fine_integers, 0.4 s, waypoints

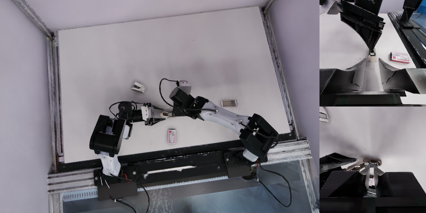R 259 -11 44, 31 24 -92, -5 -96 -27, 11. L 252 56 47, 0 -100 -10, -100 -1 2, 37. Camera 61 96 1163, 20 -3 -98, -14 -99 0
25937,-1057,4440,-28411,1410,-4442,1101,25200,5630,4672,12925,-12636,11509,3732

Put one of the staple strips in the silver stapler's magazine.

26228,-1334,4383,-28484,1487,-4643,374,25195,5629,4663,12929,-12633,11499,3800
